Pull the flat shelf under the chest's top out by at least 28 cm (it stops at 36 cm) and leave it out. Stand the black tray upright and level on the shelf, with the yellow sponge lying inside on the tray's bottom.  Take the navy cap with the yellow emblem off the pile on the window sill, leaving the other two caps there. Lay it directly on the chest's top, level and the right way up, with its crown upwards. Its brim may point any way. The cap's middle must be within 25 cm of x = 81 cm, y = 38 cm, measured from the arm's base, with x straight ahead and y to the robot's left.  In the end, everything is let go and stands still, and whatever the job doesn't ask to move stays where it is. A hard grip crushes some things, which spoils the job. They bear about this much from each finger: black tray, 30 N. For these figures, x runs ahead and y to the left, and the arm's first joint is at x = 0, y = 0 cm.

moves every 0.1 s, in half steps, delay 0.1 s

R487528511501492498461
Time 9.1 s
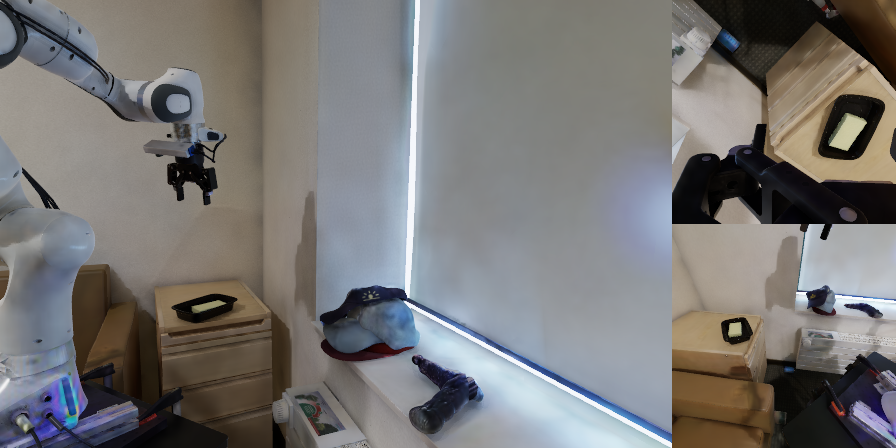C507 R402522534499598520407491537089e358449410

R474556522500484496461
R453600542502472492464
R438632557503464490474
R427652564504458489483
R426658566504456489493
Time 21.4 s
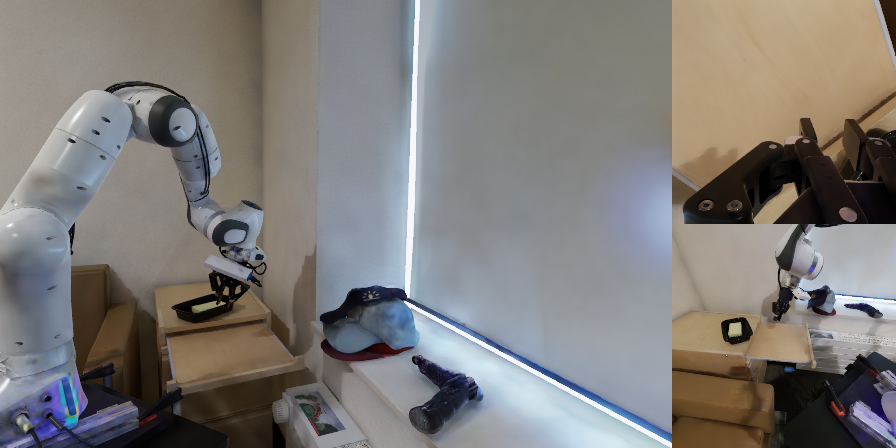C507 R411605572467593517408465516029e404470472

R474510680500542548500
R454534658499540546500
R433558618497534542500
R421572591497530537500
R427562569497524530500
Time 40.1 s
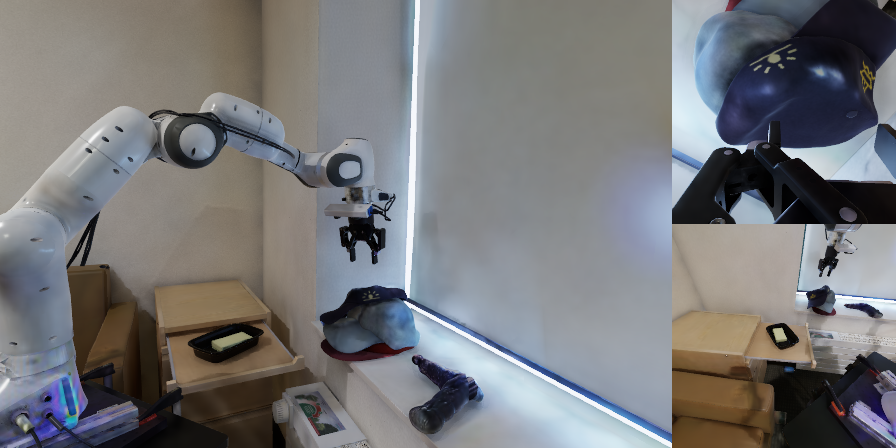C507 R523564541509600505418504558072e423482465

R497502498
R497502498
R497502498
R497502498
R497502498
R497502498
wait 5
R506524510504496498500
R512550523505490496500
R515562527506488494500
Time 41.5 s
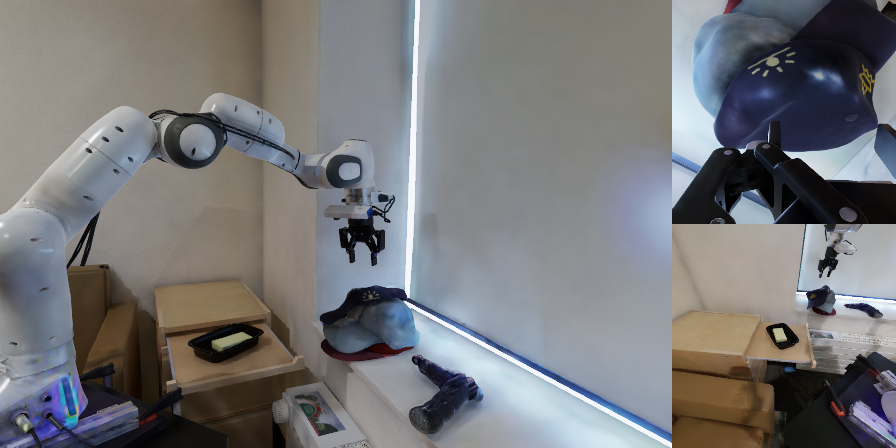C507 R523565541508600505418504558072e423482466

R521580532504482493500
R524584534504480493500
R525574533504482493500
R525566528504486493500
R524556523503490495500
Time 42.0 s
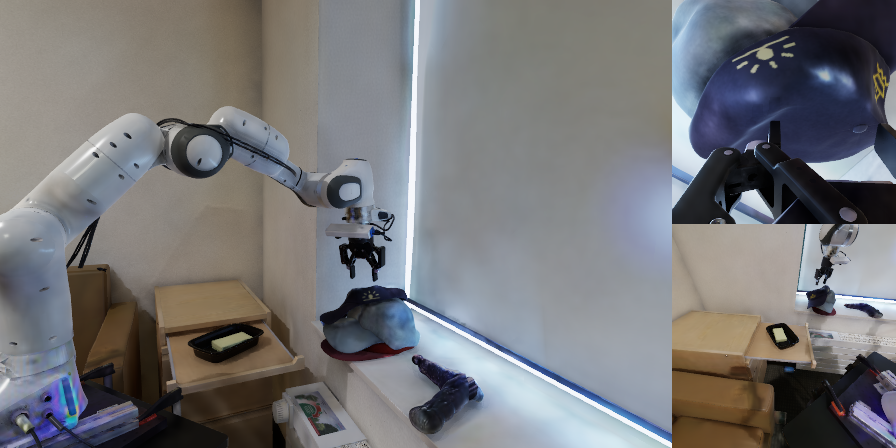C507 R524580545510599507415505552072e425487467

R523546520503490495500
R521532519500492496500
R520530518502492497500
R520530518502492497500
R520532518502494497500
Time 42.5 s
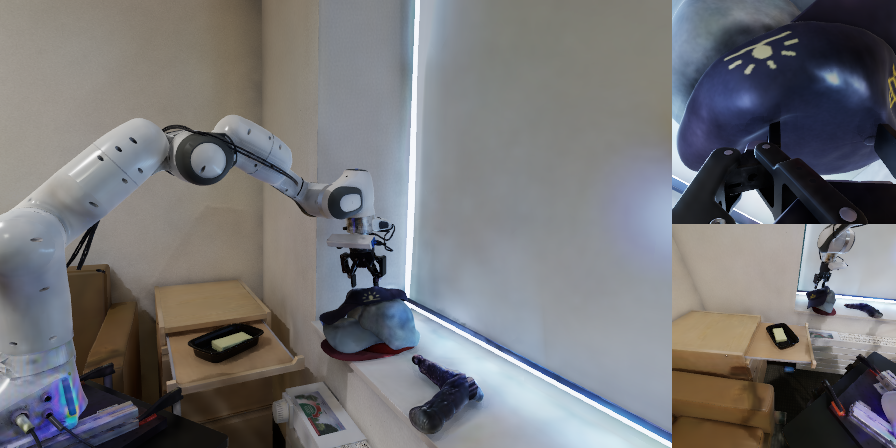C507 R525584546510599507415505552072e427490468

R520536518502494497500
R519538520502494497500
R520538518502494497500
R520538518502494497500
R518536517500494496500
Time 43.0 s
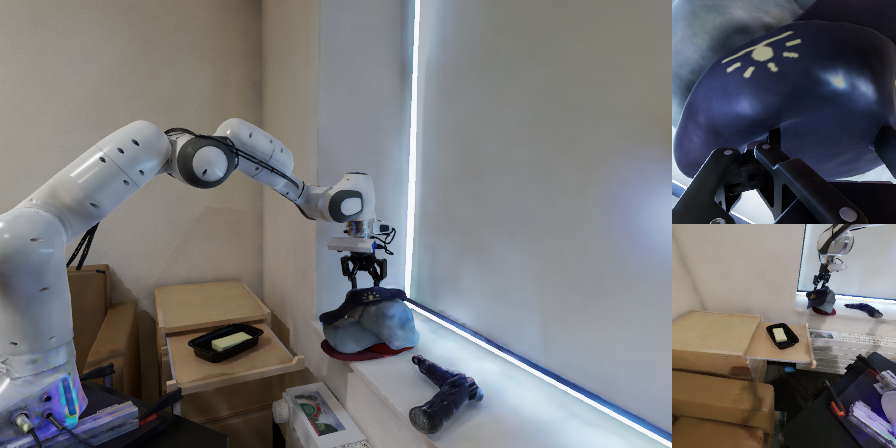C507 R525587546510599507415505552072e427491468

R518532517500494496500
R515528518500494496500
R515526518502494497500
R516526516502494497500
R516526516502494497460
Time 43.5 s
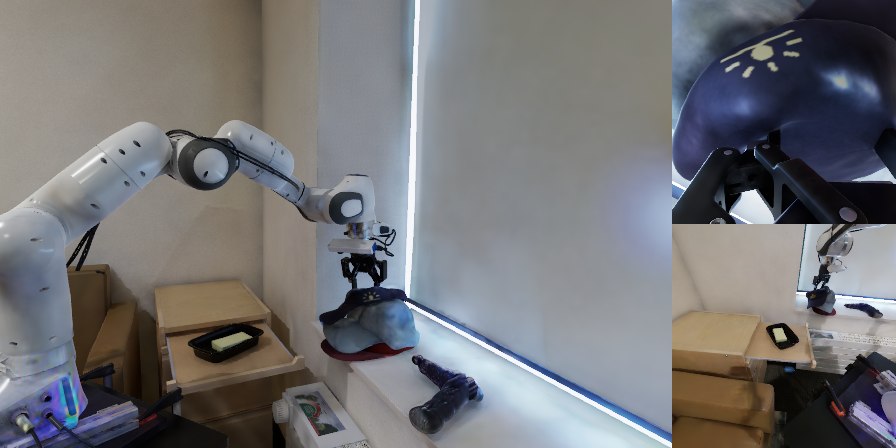C507 R526588546510599507414505551072e428492469

R516526516502494497460
R514526515502494497460
R509530517501494498460
R506530515500494500460
R505528512500496500460
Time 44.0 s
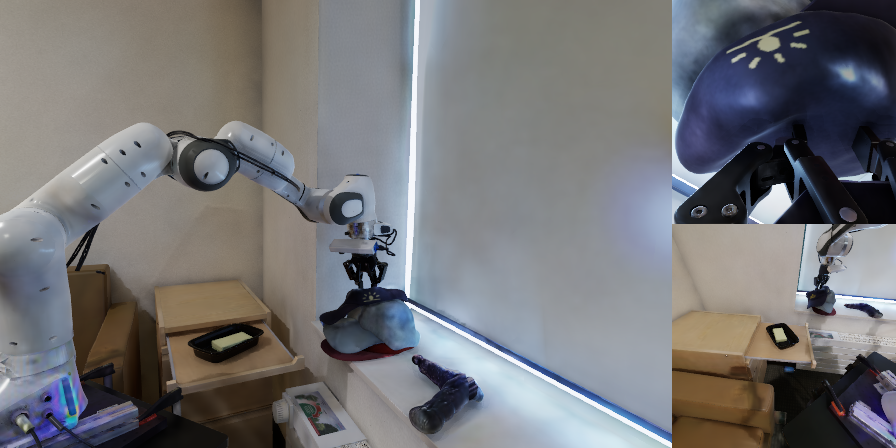C507 R527588547512599508414506551035e428493469

R507522508500496500465
R506518510500496500465
R506518510500496500465
R506518510
R506518510
R506518510
R504518509
R504518509
R504518509
R504518509
R504518509
R504518509
R504518509
R504518509
R504518509
R503474506
R502432504
R499394502
